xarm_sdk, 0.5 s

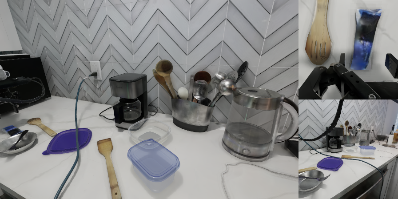R 408 507 93, 0 0 -100, -99 -14 0, 67. Camera 242 -422 400, 78 51 -36, 53 -84 -3
arm.set_servo_cartesian([408.1, 506.9, 93.4, -179.8, 0.0, -82.2])
arm.set_gripper_position(656)

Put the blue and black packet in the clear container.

arm.set_servo_cartesian([403.9, 504.7, 72.3, -179.5, -0.2, -84.2])
arm.set_gripper_position(738)
